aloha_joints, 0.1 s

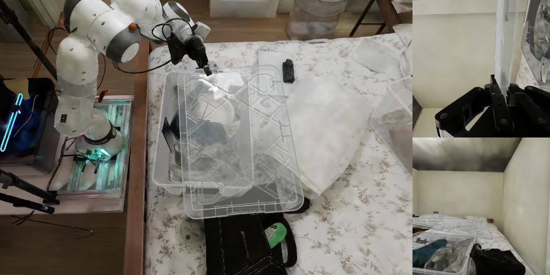R joints -3 25 55 -122 -80 55 57, 472 114 409, 34 -94 2, 3 -1 -100, 8. Camera 442 -548 1196, 1 45 -89, 100 -4 0
[-0.048, 0.434, 0.951, -2.124, -1.396, 0.959, 0.990, 0.10]

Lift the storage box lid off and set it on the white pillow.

[-0.032, 0.501, 0.917, -2.027, -1.518, 1.005, 0.885, 0.00]
